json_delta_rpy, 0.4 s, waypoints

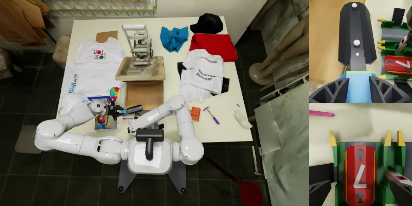R 180 119 99, 15 3 -99, 15 -99 0, 71. L 291 230 202, 15 -59 -80, -97 -25 0, 30. Camera -15 -31 1343, 32 2 -95, 2 -100 -1

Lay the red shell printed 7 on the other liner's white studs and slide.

{"right": {"position": {"x": -4.0, "y": 0.9, "z": -78.9}, "rotation": {"roll": 0.6, "pitch": -4.4, "yaw": 0.0}, "grip": 0.80}, "left": {"position": {"x": -0.1, "y": -0.2, "z": 0.2}, "grip": 0.00}}
